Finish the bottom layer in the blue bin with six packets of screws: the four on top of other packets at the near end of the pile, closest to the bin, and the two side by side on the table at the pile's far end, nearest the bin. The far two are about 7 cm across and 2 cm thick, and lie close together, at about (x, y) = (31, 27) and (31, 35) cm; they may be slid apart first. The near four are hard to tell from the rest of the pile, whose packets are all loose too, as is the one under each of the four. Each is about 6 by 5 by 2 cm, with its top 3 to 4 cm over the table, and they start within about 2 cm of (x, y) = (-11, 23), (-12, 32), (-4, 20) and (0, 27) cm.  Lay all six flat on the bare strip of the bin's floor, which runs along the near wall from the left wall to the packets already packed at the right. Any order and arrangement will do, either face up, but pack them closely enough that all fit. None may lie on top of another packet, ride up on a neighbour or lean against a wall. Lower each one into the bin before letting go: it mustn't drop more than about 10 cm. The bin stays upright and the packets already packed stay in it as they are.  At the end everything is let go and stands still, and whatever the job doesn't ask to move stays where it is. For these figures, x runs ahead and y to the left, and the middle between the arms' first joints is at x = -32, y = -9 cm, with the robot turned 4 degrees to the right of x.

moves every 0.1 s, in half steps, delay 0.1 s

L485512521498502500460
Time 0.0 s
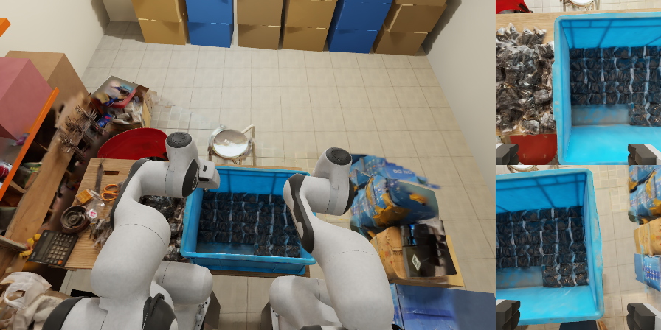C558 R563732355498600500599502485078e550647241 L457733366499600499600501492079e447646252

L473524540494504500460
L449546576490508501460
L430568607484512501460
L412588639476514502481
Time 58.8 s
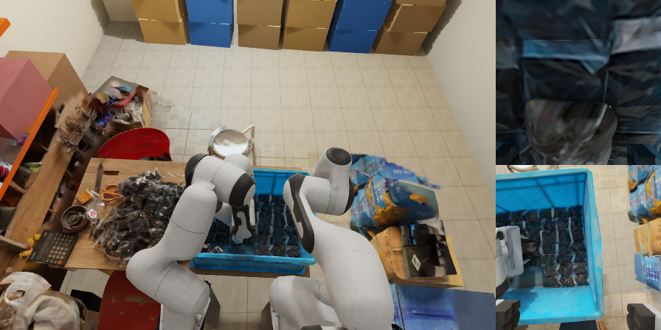C558 R563732355498600500599502485078e550647241 L506839372543590504506493600078e484686350

L500482500500518500500
L500462500498534498500
L500452502498556498500
L498444502498568496500
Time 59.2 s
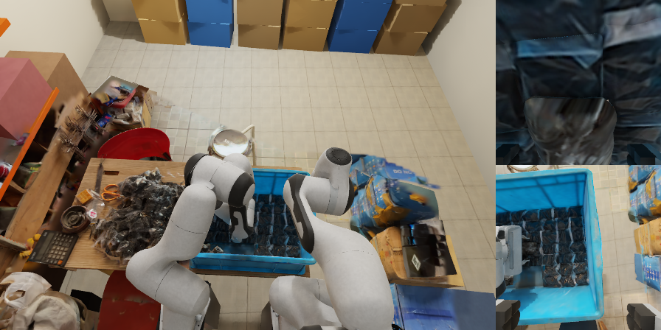C558 R563732355498600500599502485078e550647241 L507837371543590495522495597078e483684350

L496456500498584496500
L496470494496594494500
L495484488492602495500
L493494488492606497500
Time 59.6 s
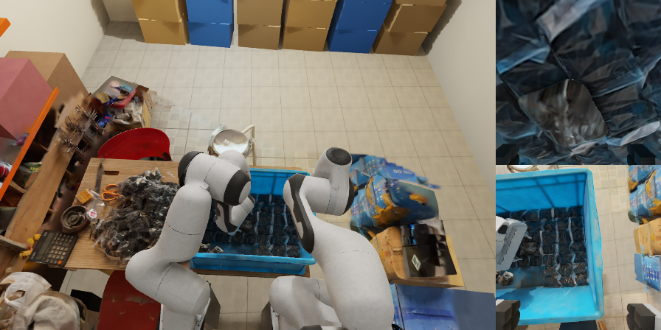C558 R563732355498600500599502485078e550647241 L507832372537589474564496576078e482680348

L493500490492608499500
L500502498494608500500
L504504504494602500500
L504508506496598500500
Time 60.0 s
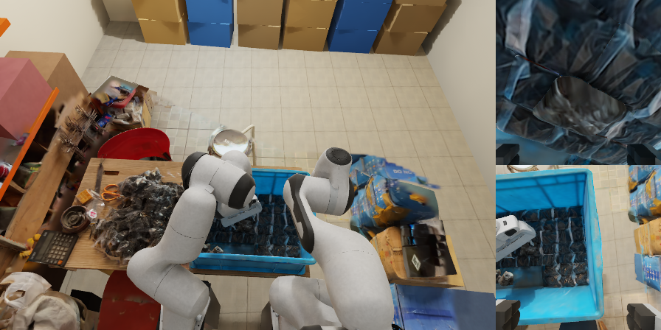C558 R563732355498600500599502485078e550647241 L505830369516588454595499532078e485679346

L501526508496576498500
L499546508496554498500
L495560508496532498500
L491568511496518498500
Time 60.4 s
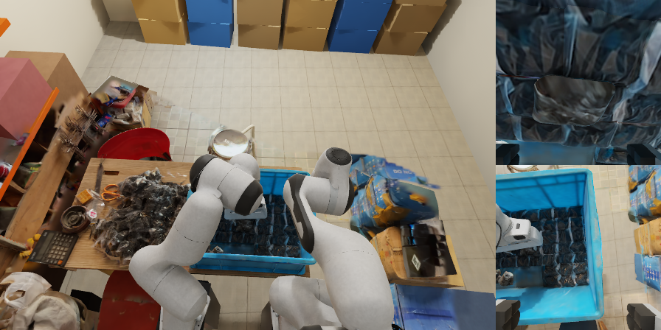C558 R563732355498600500599502485078e550647241 L506831369501587451600500501078e490681344

L491564513496512500500
L493558513498508500500
L495546514500506498500
L497534514500506498500
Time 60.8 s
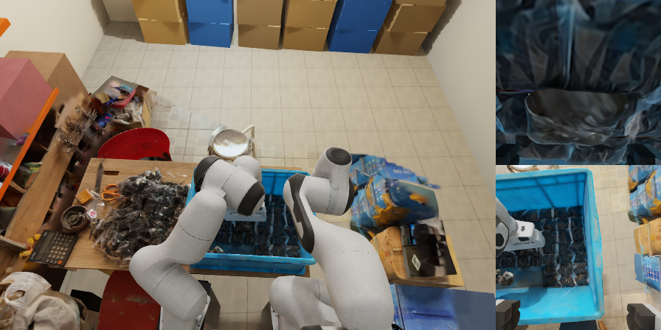C558 R563732355498600500599502485078e550647241 L506836368499586450600501499078e492686346

L497526514500506498500
L499522514500506498500
L497522514500506498500
L497522512500506498500
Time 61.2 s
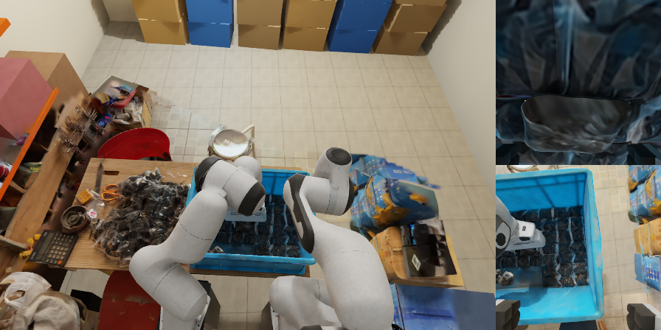C558 R563732355498600500599502485078e550647241 L506837369499587450600500498078e492687346

L497522510
L498518506
L500512502
L504502500
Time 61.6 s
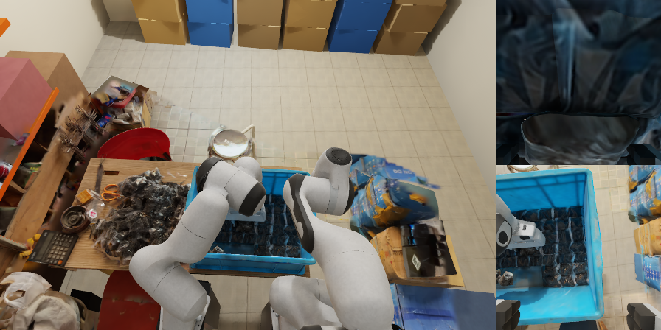C558 R563732355498600500599502485078e550647241 L505840370498587450600500496078e493689347

L504496498
L504492498
L502492498
L500492498
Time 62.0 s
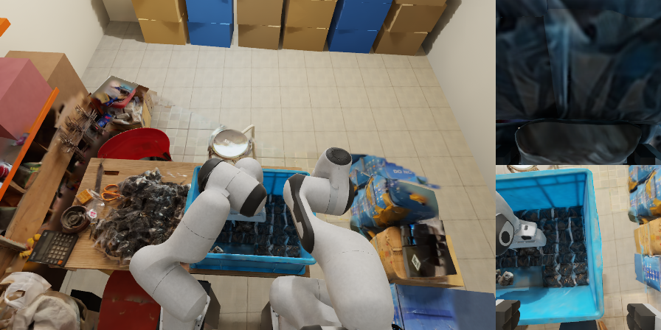C558 R563732355498600500599502485078e550647241 L505841370497586450600500495078e493690347

L500492498
L500492498
L502492498
L500492498
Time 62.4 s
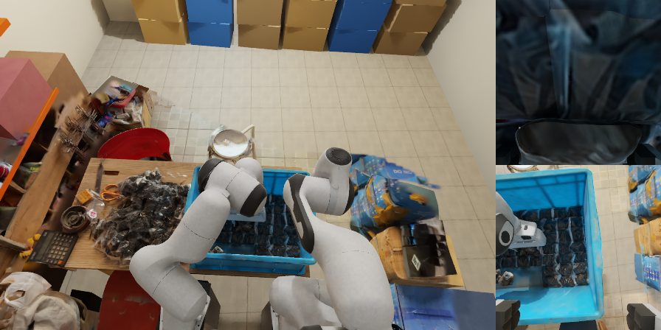C558 R563732355498600500599502485078e550647241 L505841370498586450600500496078e494690347

L500492498
L500492498
L500494498
L498494496
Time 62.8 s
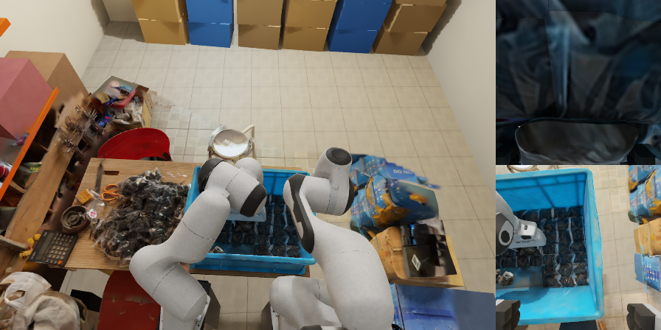C558 R563732355498600500599502485078e550647241 L506840371498586450600500496078e493690347

L498496496
L498498496
hold
hold
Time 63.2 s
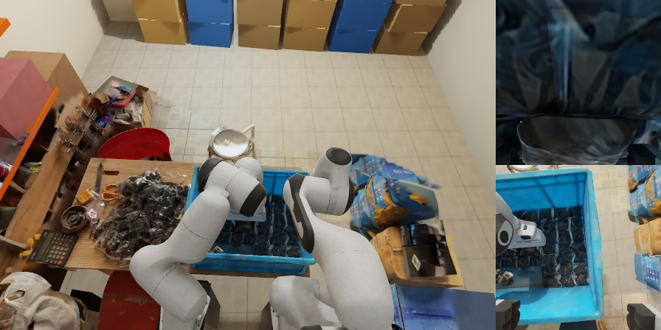C558 R563732355498600500599502485078e550647241 L505840370498586450600500496078e493690347

hold
L500502500502500500494
L500502500502500500494
L500502500502500500489
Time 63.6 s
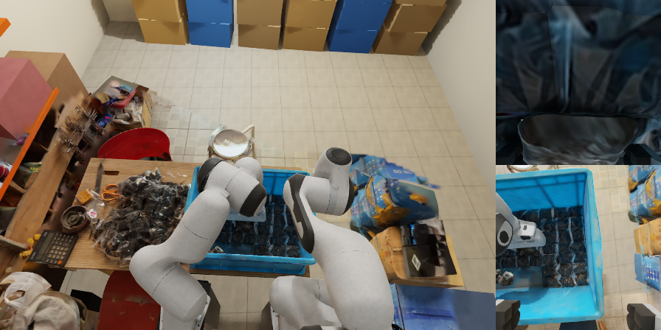C558 R563732355498600500599502485078e550647241 L505840370498586450600500496067e493689347

L500502502502500500489
L500502502502500500494
L500502502502500500489
L502502502500500500494
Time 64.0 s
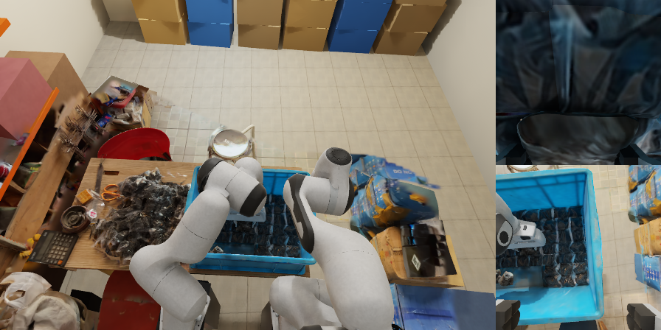C558 R563732355498600500599502485078e550647241 L505840370498586450600500496058e493689347

L502502502500500500489
L502502500500500500489
L502502500500500500494
L502502500500500500494
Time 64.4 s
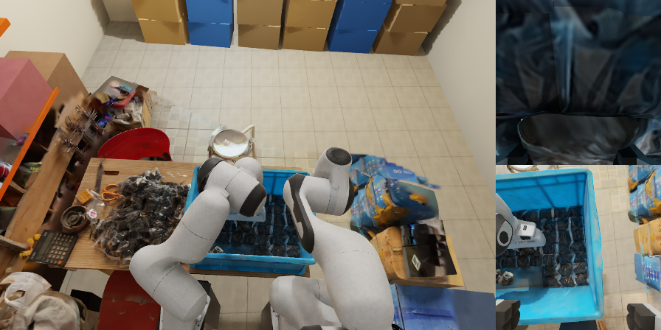C558 R563732355498600500599502485078e550647241 L505840370498587450600500496057e493689347

L500478496500500500494
L495454492500500500504
L475452456
L452454421
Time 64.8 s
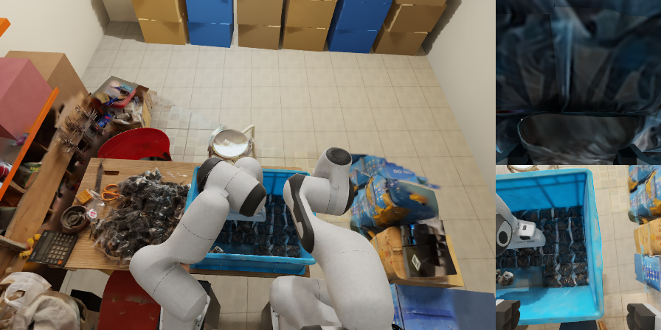C558 R563732355498600500599502485078e550647241 L505837370499587450600500496057e493687346

L427464383
L414474358
L418490368
L429500385
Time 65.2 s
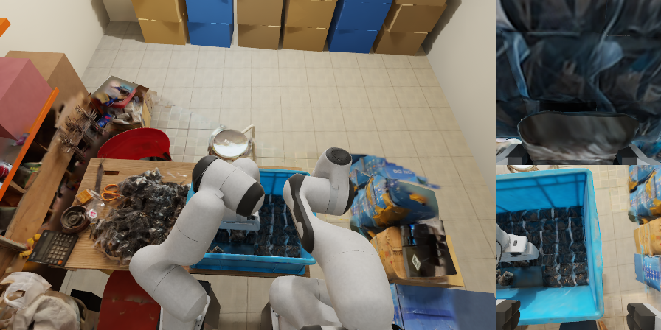C558 R563732355498600500599502485078e550647241 L494835352497587450600501496057e490681344

L457514429
L479526465
L497528492
L504532504
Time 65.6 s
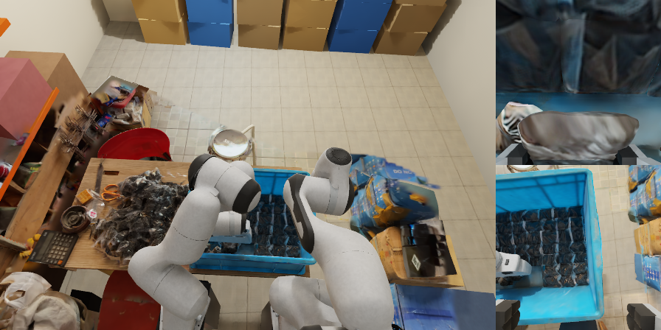C558 R563732355498600500599502485078e550647241 L488836343497587451600501496057e488680344

L506536504
L506540504
L508544503
L508546505
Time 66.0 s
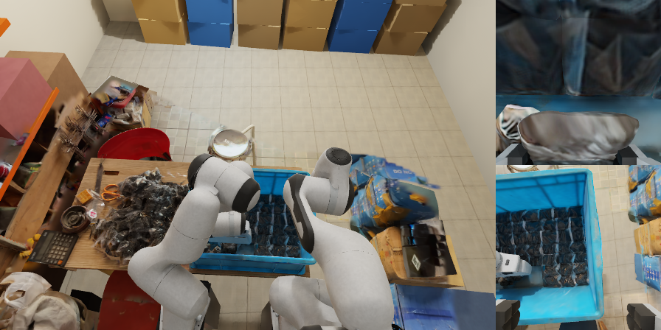C558 R563732355498600500599502485078e550647241 L487838342497587451600501496057e488681346

L508540505
L506534506
L506530506
L508526505
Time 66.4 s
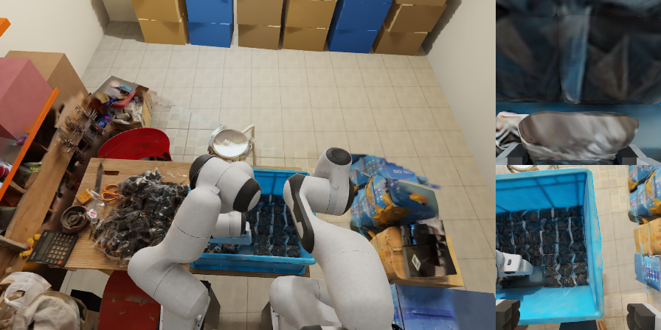C558 R563732355498600500599502485078e550647241 L487840342497587451600501495057e488684347

L508524505
L508524505
L506522506
L504518504
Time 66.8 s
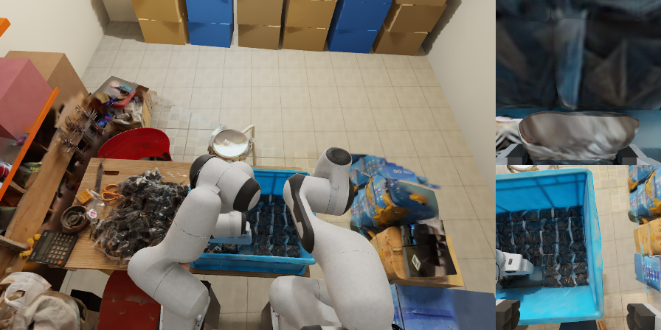C558 R563732355498600500599502485078e550647241 L488841343498587451600500496057e488685347

L502510502
hold
hold
hold
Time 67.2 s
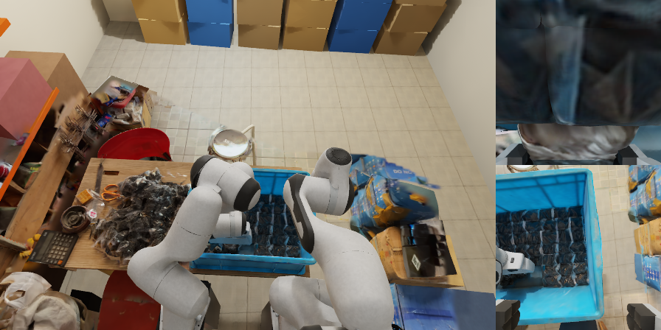C558 R563732355498600500599502485078e550647241 L488843343498587450600500496057e489687348

hold
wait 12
L498498500500498500514
L498498500500498500509
L498498500500498500506
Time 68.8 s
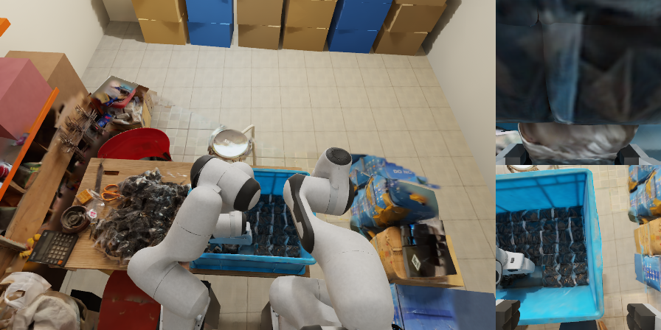C558 R563732355498600500599502485078e550647241 L489843343499586450600500497067e488687348

hold
hold
hold
hold
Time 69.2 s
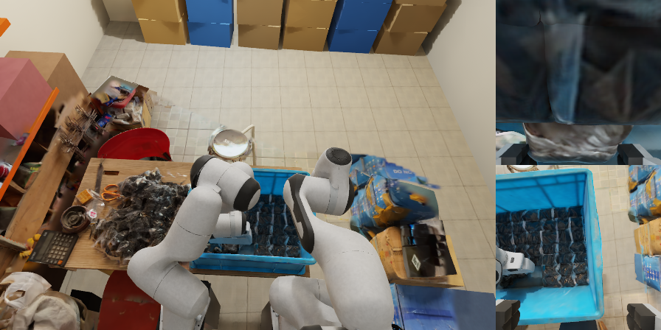C558 R563732355498600500599502485078e550647241 L489843343499586450600500497064e488685348

hold
L500466500
L500434500
L497386510502480498500
L491344521502460498500
L486310535504432498500
L479288544504414498500
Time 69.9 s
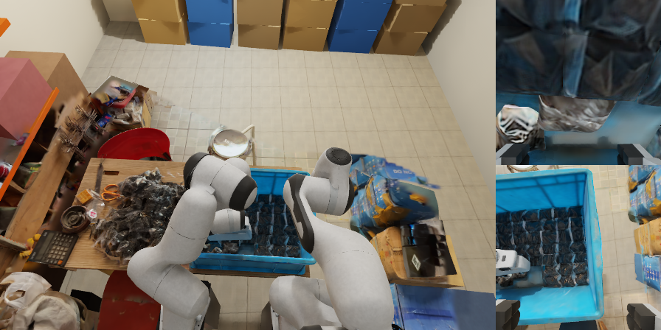C558 R563732355498600500599502485078e550647241 L489828347507587450599498512064e481673341

L473280548506402498500
L471280546506398498500
L459290541506398498500
L446300536506400500500
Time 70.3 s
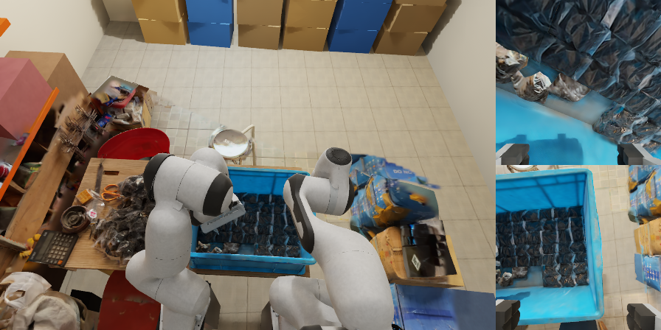C558 R563732355498600500599502485078e550647241 L484799357531587463581496558064e464651323

L408330525504414500500
L373358517502428500500
L336406504500454500500
L315444495500472502500
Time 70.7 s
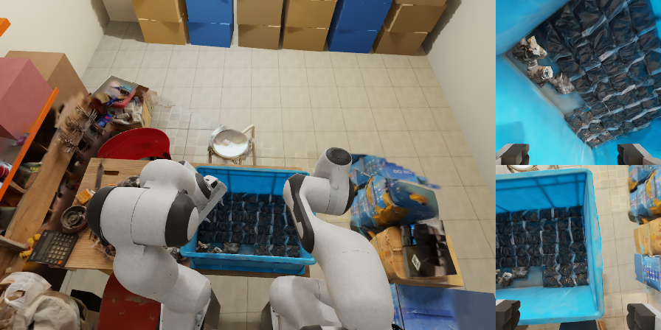C558 R563732355498600500599502485078e550647241 L468776363544587481552492585064e449641301

L307476490498486504500
L307494490496494504500
L316524483
L320548481496500504500
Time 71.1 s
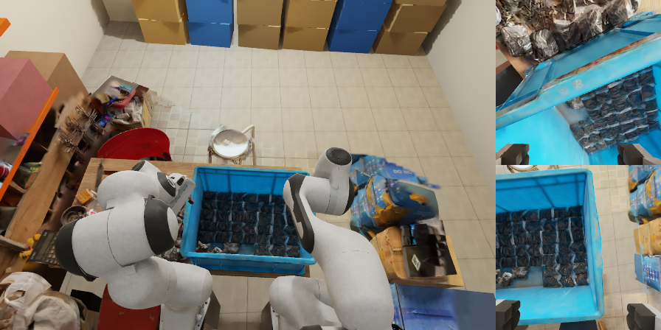C558 R563732355498600500599502485078e550647241 L440772361547587486545490589064e441640294

L355604464494498506500
L388650446490498507500
L431690433489496509500
L460712425485496509500
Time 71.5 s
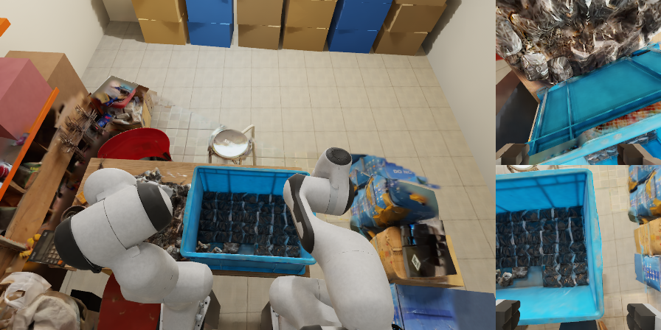C558 R563732355498600500599502485078e550647241 L423784355549587493539485591064e438644306

L478714419485498511500
L486708419485498509500
L487680435486500507500
L486656449488500505500
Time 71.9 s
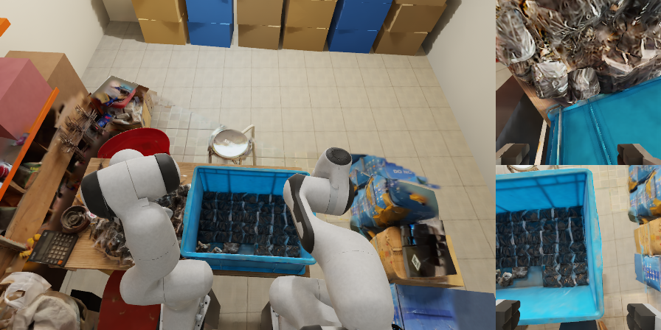C558 R563732355498600500599502485078e550647241 L422811342547588492536489593064e435656332

L484618469492500503500
L485590481
L487558493
L490536501
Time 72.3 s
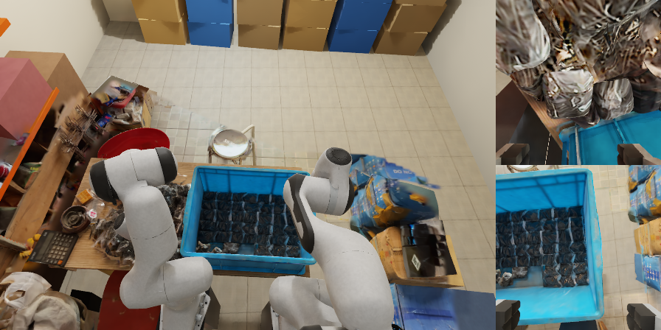C558 R563732355498600500599502485078e550647241 L421824337548587490535491593064e430668345

L492524503
L494518504
L494518502
L494518500
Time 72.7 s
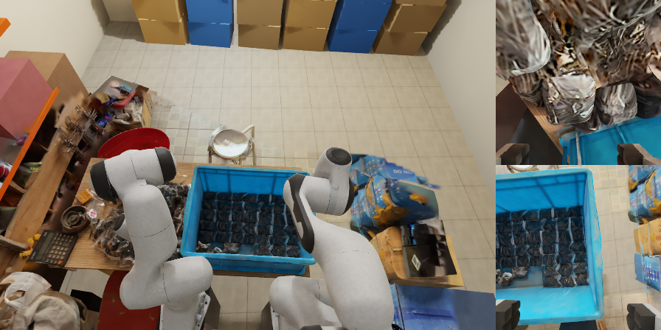C558 R563732355498600500599502485078e550647241 L421825337547587490535491593064e429670346

L496518500
L498516498
L498512496
L498508498
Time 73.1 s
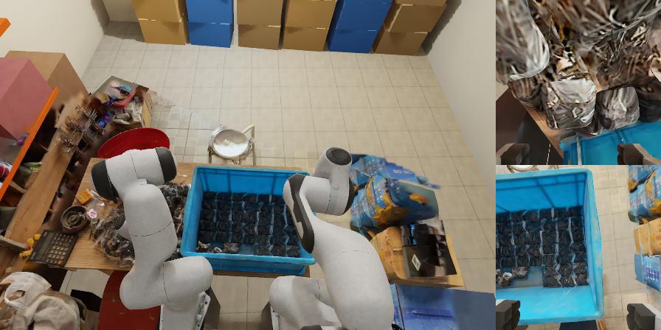C558 R563732355498600500599502485078e550647241 L421826338546588489536493593064e429671347

hold
hold
L500494502
L500494500
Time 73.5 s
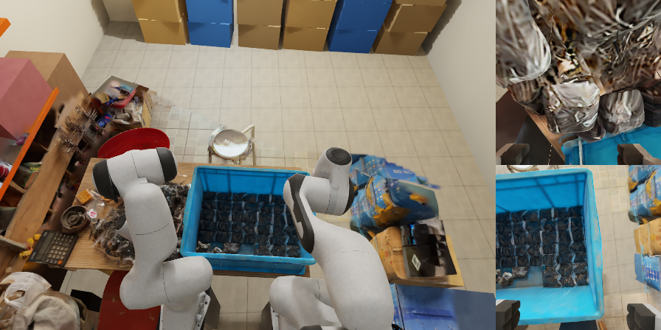C558 R563732355498600500599502485078e550647241 L420827338546588488536493593064e428673348

L500494500
L500494500
L500494500
L500494500
L500494500
L500494500
L500494500
L500494500
L500494500
L500494500
L502494500
L508508497495500488494
L516520493490502479494
L521536490486504469494
L519552489481504465505
L509570491482504473500
